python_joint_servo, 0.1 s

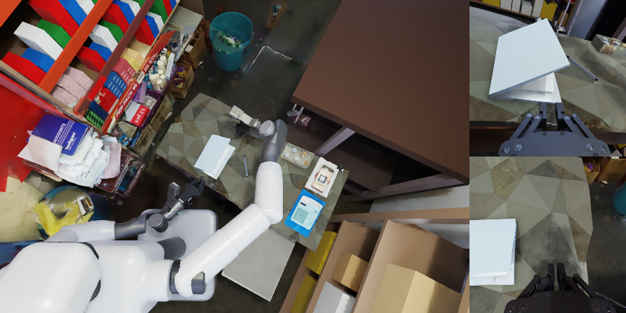R joints 77 50 -105 -44 54 -2 52, 570 -375 114, 40 49 -77, 85 -52 11, 5. L joints -18 9 87 -79 -42 -18 33, 321 -206 52, 71 -66 -24, -60 -74 29, 12. Camera 143 -358 1225, 24 0 -97, -1 -100 0
right.servo_j([1.347, 0.868, -1.827, -0.770, 0.937, -0.027, 0.904])
right.gripper.move(0.005)
left.servo_j([-0.315, 0.159, 1.519, -1.383, -0.741, -0.309, 0.580])
left.gripper.move(0.012)

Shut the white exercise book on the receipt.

right.servo_j([1.354, 0.870, -1.824, -0.768, 0.937, -0.026, 0.900])
right.gripper.move(0.006)
left.servo_j([-0.326, 0.192, 1.519, -1.443, -0.741, -0.260, 0.599])
